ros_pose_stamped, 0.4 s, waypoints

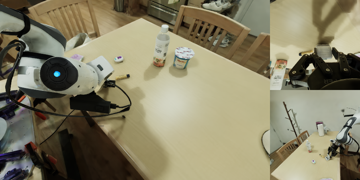R 446 8 40, 35 50 -79, -81 58 1, 52. Camera 359 -421 516, 31 54 -78, 87 -50 0
pose: {position: {x: 0.4460, y: 0.0077, z: 0.0400}, orientation: {x: -0.432, y: 0.842, z: 0.154, w: 0.284}}
gripper: {position: 0.0520}

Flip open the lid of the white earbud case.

pose: {position: {x: 0.4532, y: 0.0122, z: 0.0397}, orientation: {x: -0.414, y: 0.804, z: 0.196, w: 0.378}}
gripper: {position: 0.0419}
